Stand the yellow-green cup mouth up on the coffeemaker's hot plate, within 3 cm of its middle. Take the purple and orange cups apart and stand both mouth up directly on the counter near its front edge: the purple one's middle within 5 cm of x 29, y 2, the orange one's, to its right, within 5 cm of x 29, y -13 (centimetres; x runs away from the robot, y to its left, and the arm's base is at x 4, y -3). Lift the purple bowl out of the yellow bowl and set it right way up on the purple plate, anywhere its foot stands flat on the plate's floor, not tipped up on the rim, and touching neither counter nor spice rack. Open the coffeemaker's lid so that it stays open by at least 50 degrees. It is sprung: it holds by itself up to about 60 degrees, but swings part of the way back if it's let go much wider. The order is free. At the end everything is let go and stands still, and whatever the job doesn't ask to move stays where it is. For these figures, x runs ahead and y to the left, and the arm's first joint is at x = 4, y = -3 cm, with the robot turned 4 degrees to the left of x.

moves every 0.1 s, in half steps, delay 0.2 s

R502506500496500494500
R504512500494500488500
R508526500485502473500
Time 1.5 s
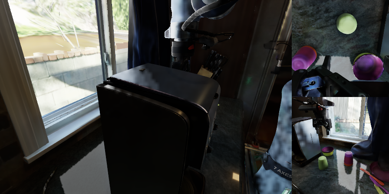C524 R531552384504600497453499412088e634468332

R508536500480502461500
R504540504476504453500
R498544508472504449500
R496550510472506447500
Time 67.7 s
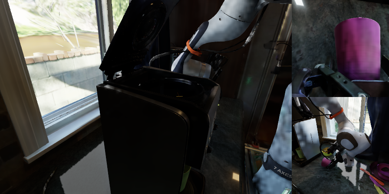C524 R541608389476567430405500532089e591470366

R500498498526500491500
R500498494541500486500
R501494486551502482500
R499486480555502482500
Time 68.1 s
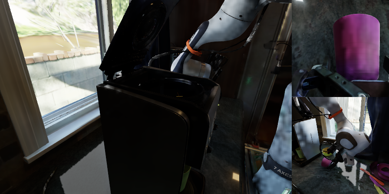C524 R541609391479573435405501531088e593469364

R501482478559502484500
R503482480559502486500
R503484484559504486500
R503486486559504488500
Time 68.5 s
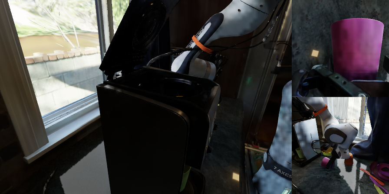C524 R540610390488588454405503530088e601466357

R502488488561504488500
R504490488561502488500
R506490492559502488500
R506490496557504488500
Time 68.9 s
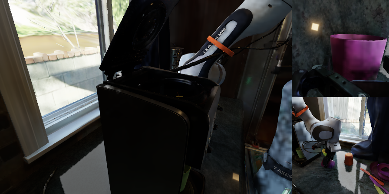C524 R540610388497598480405503530088e609464348

R506488500548504492500
R504490504538504496500
R504490506526502501500
R504490510516502503500
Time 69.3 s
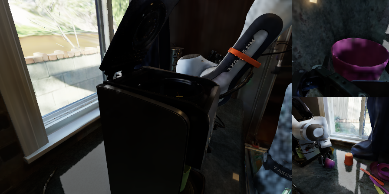C524 R540609386505600505405503531088e611464342

R506492510510502504500
R504492510508502504500
R504492508508500504500
R502494504508500504500
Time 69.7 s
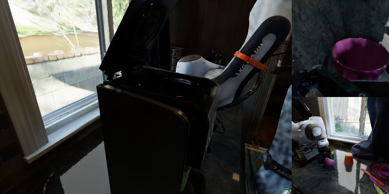C524 R540609386506599511405503532088e611464339

R502494500504500502460
R502496498502500502460
R500498500500500500460
R500502500500500500460
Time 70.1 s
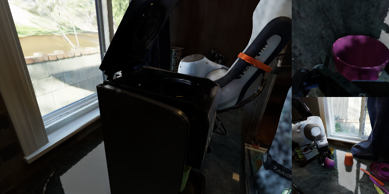C524 R541608387505599514405500532075e612464337

R498494500496500500460
R498484500494500502460
R498466494482500505460
R502452488472500509490
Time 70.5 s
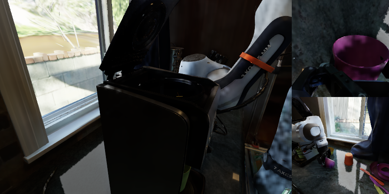C524 R541608387504599514405499532072e614464337

R505452476459498512490
R503456466451498514490
R504466456445496518490
R504474452443496520490
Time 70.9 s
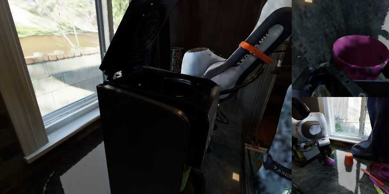C524 R542603387500600503406499535072e620465336

R502478450441496520490
R500480450439496520490
R498478450439496522490
R496478454439496524490
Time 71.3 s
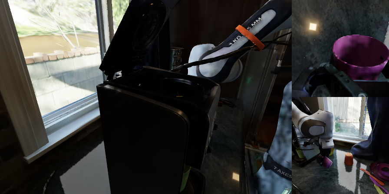C524 R545600381491597478407500536072e627465339

R498478456439498524490
R498480458441498522490
R498482462441498522490
R498482462441500522490
